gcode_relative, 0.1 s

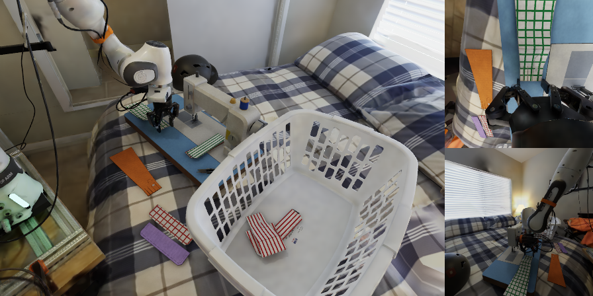R 530 -34 92, -8 1 -100, 99 -7 -8, 57. Camera 91 -713 732, 55 45 -70, 65 -76 2

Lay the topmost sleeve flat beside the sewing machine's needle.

G91 G1 X-0.3 Y-2.2 Z-1.6 A0.0 B0.0 C0.0 S45.5
